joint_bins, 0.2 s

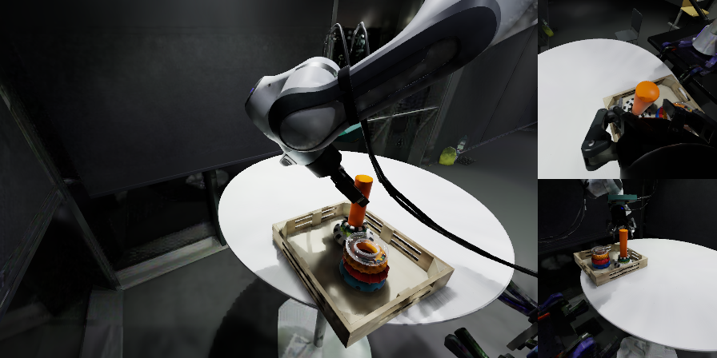R joints 19 47 10 -74 -31 80 -27, 568 145 153, -33 -63 -70, -88 47 -1, 87. Camera 285 553 445, 77 -42 -48, -50 -87 -4

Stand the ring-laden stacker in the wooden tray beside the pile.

135 137 127 159 128 108 121 255
